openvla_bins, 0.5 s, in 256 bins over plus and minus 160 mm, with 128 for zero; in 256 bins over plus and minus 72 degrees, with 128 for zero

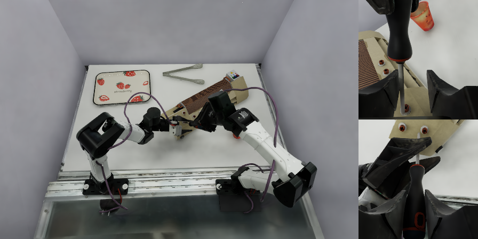R 74 18 851, -43 -4 90, 78 49 39, 26. L 52 31 941, 99 4 9, -4 100 0, 34. Camera 958, 3 -50 -86

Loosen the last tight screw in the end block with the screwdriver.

130 132 132 130 129 122 0 121 128 125 128 128 128 85
